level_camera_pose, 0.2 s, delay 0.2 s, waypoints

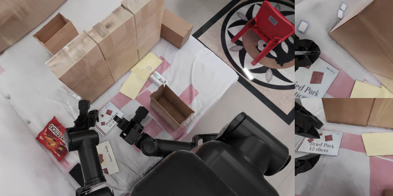R -156 1018 168, -44 81 40, 68 59 -45, 39. L -305 1069 223, 6 85 52, 99 0 -11, 0. Camera 1101, 0 96 28, 100 0 0
R461754292456581540568559455039 L424767306506585552599500489000

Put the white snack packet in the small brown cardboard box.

R452762289456581539561559446040 L424767306506585553599500488000
